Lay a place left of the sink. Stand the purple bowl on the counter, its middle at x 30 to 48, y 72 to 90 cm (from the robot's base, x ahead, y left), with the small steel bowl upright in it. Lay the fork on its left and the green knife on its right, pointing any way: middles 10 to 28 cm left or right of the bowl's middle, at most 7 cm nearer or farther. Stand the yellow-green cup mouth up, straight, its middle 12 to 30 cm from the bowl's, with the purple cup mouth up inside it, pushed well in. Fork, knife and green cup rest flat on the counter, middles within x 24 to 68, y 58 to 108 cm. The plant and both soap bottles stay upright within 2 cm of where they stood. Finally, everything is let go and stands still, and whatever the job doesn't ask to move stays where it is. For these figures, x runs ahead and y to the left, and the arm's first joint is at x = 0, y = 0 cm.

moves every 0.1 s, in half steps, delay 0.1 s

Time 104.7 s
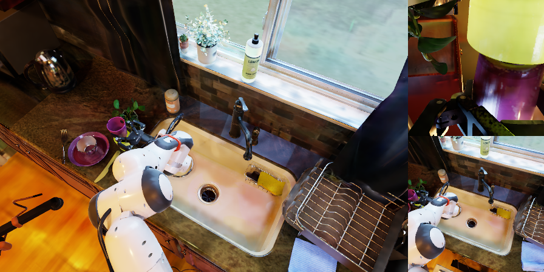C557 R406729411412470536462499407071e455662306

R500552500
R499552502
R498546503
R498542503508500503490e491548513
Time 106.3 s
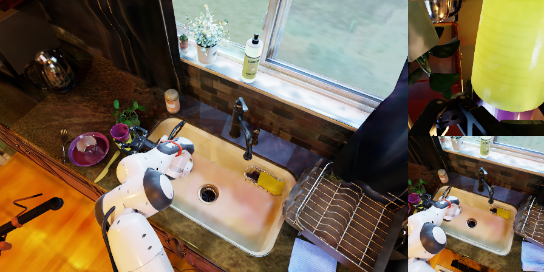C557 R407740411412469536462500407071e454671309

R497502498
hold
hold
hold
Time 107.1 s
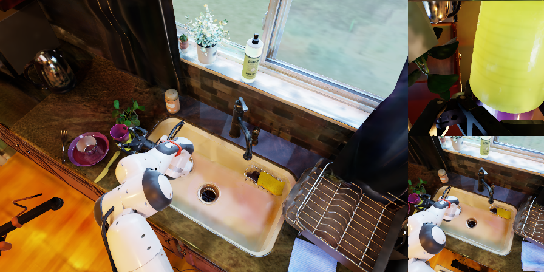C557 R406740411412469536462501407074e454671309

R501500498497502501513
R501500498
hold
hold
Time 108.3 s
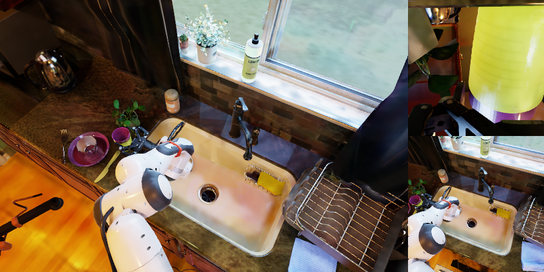C557 R407741411412470537461499408090e454670308

R608492437493498478500
R601470418486496460500
R578446410479496444500
R550430406476496434500e467322376
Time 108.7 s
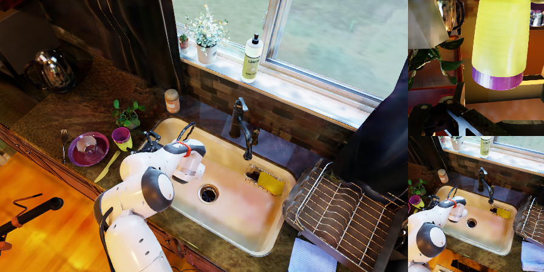C557 R423742403408488538462500407090e454659303

R529422404472498429500e468316348
R520426403469500430500
R520434403470500433500
R521444416474500445500
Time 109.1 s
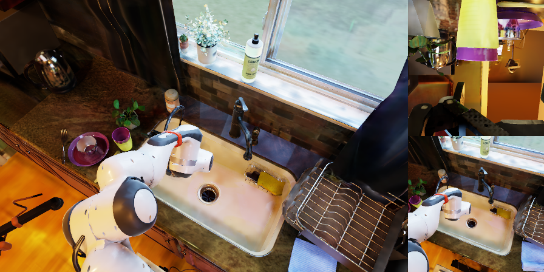C557 R428734393410524536464501407090e451639288

R521452430479500455500
R519464453486500470500
R514472471493498478500
R510480488496498488500
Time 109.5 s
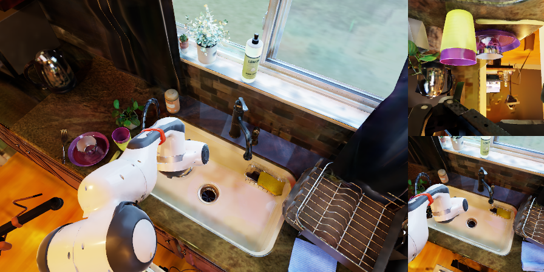C557 R430728382419549532463499407090e454625270

R507484497498498492500
R505486503501498496500
R503484507
R503484509
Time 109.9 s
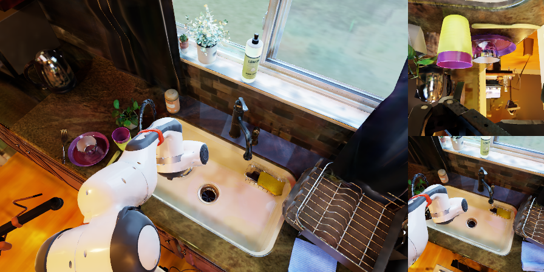C557 R431728381420550532462498407090e455623268

R502482511503496495500
R501482510
R500484512
R499488509
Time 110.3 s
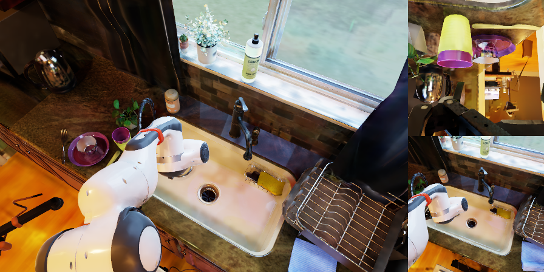C557 R431726381420551531464500407090e456623268

R498496506
hold
hold
R500504500
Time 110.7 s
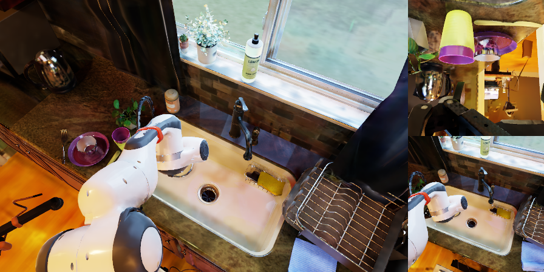C557 R431726382420552531464500407090e456622267

R500504500
R500504500
R500504500
R500504500
R500504500
R500504500
R500504500
R500504500
R500504500
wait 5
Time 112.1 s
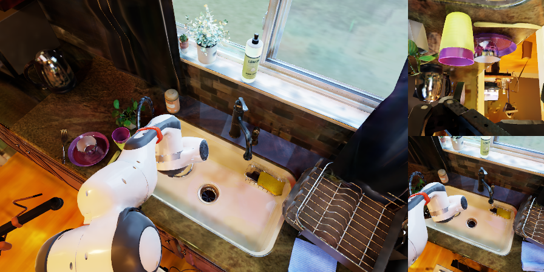C557 R431726382420552531464500407090e456623268

hold
hold
hold
hold
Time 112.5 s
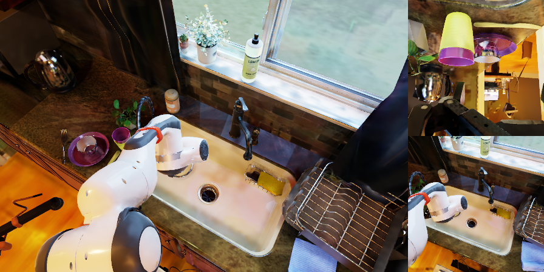C557 R431726382420552531464500407090e456623268

hold
hold
hold
hold
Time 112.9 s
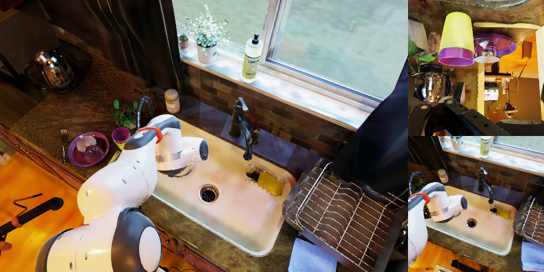C557 R431726382420552531464500407090e456623268

hold
hold
hold
hold
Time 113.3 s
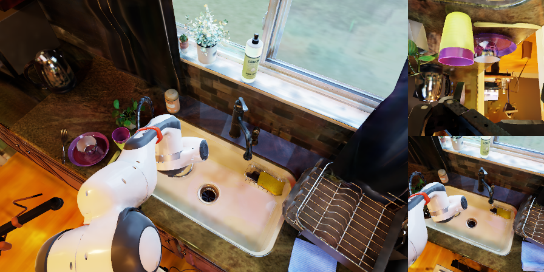C557 R431726382420552531464500407090e456623268

done
